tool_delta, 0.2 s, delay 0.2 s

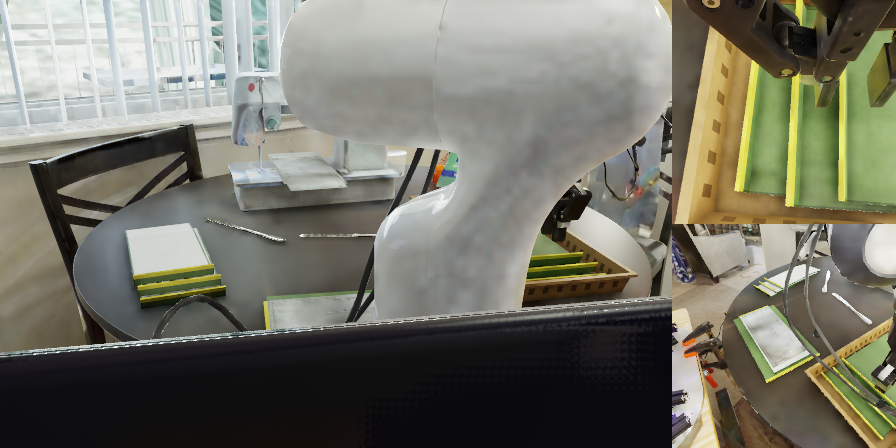R 356 355 947, 2 100 3, -25 -2 97, 27. Camera 433, 0 34 94, 100 0 0

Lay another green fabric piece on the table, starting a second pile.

R494506526503502508501
